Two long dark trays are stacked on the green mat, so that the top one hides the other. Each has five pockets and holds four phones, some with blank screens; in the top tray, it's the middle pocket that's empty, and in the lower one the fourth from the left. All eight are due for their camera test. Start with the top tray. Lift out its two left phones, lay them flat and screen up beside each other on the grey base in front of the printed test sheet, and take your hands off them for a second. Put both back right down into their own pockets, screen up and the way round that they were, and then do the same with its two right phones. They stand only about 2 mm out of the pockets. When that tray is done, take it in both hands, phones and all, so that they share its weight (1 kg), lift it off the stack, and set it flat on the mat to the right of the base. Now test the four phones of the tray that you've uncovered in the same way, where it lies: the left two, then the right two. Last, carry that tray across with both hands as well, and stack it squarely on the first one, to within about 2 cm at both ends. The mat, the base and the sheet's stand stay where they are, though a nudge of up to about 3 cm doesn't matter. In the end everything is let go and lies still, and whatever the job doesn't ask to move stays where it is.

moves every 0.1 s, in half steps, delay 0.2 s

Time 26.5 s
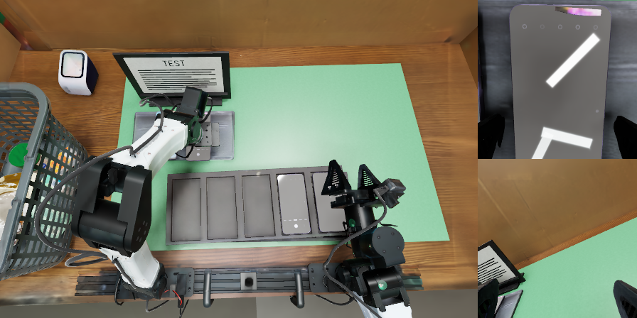C572 R566656299489501599588547509095 L467689328497595532600502503094

L476410530518498496500
L445428530515498496500
L434444524512498496500
L422452523511498498500
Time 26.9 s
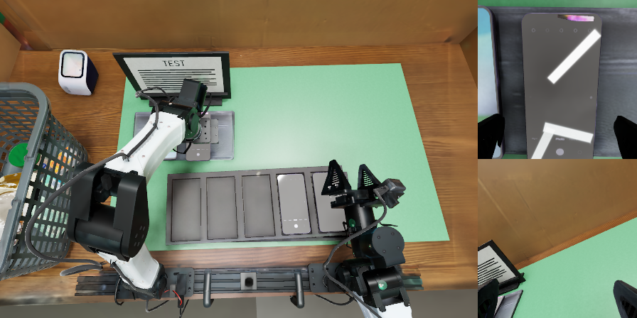C572 R566656299489501599588547509095 L466682328497595531600502503094

L423452522511502498500
L430452519511502498500
L427466520511502498500
L431476517513502499500
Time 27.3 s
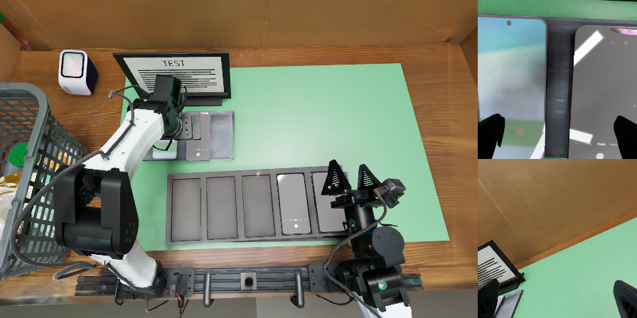C572 R566656299489501599588547509095 L453681330497595530600502506094

L438480518513502499500
L463500508507504500500
L486514502506504499500
L497522500
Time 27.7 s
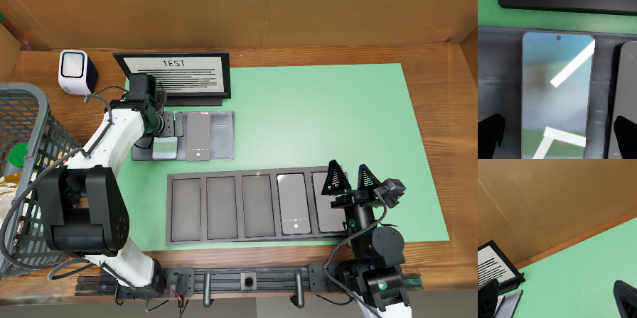C572 R566656299489501599588547509095 L442681332497594534600501506094

L498522496
L497520498
L497518498
L498518499
